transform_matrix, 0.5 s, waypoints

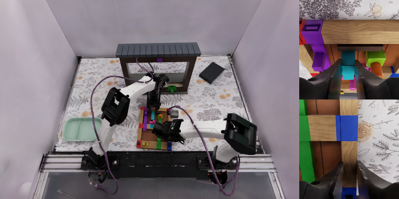R 139 -69 29, 49 -4 -87, -8 -100 0, 20. L 284 22 48, -4 0 -100, -8 -100 0, 20. Camera -179 23 949, 51 2 -86, 0 -100 -2
right matrix: 0.870 -0.076 0.487 0.139 -0.064 -0.997 -0.040 -0.069 0.489 0.004 -0.873 0.029; gripper: 0.020
left matrix: 0.996 -0.078 -0.043 0.284 -0.078 -0.997 0.005 0.022 -0.043 -0.001 -0.999 0.048; gripper: 0.020

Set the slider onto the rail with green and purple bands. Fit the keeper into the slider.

right matrix: 0.883 -0.070 0.464 0.134 -0.048 -0.997 -0.060 -0.076 0.467 0.031 -0.884 0.021; gripper: 0.000
left matrix: 0.996 -0.074 -0.043 0.281 -0.074 -0.997 0.001 0.025 -0.043 0.002 -0.999 0.050; gripper: 0.000
